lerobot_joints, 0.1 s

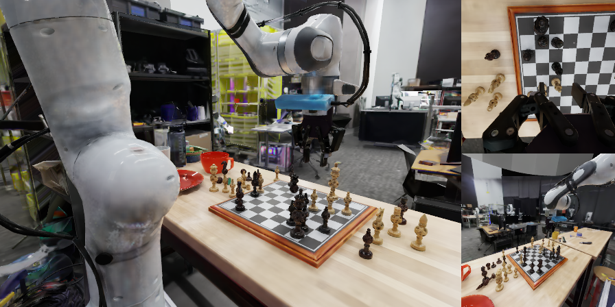R joints -2 -12 -5 -132 -1 122 -4, 480 -55 190, 1 0 -100, 4 100 0, 44. Camera -113 -379 365, 65 72 -23, 74 -67 -1
{"j1.pos": -1.8, "j2.pos": -12.0, "j3.pos": -4.8, "j4.pos": -132.0, "j5.pos": -0.5, "j6.pos": 121.5, "j7.pos": -4.2, "grip.pos": 52}

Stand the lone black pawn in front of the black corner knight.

{"j1.pos": -0.8, "j2.pos": -8.9, "j3.pos": -3.9, "j4.pos": -134.1, "j5.pos": -0.1, "j6.pos": 126.6, "j7.pos": -4.1, "grip.pos": 43}
